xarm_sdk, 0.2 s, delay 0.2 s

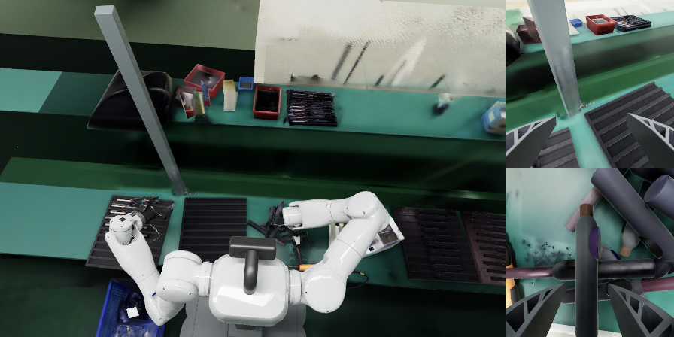R 313 -208 92, 3 -14 -99, 99 17 0, 46. L 363 412 235, 76 -31 -57, -37 -93 1, 90. Camera -154 2 1423, 52 2 -85, 7 -100 2
right.set_servo_cartesian([313.3, -207.7, 91.5, 179.7, 8.4, 99.8])
right.set_gripper_position(436)
left.set_servo_cartesian([363.2, 411.9, 235.2, 178.6, -55.4, -20.7])
left.set_gripper_position(850)

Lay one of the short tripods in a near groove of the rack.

right.set_servo_cartesian([313.3, -211.1, 72.1, 179.9, 8.5, 99.9])
right.set_gripper_position(437)
